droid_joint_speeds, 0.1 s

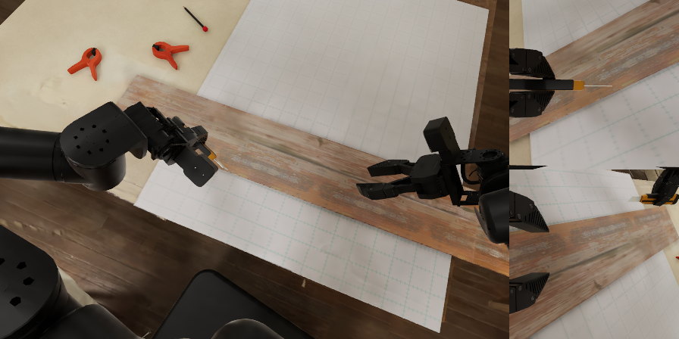R joints -65 -34 69 -79 -36 43 62, 507 -23 101, -14 64 -76, 96 -9 -26, 60. L joints -68 97 -93 -146 -26 44 -52, 368 373 111, 49 14 -86, -85 29 -44, 19. Camera 142 56 792, 32 21 -92, 55 -84 0

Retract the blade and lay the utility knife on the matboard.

[0.01, 0.19, -0.08, 0.01, -0.21, 0.27, -0.03, 0.44, 0.12, -0.22, -0.09, -0.15, -0.45, 0.16, 0.04, 1.00]
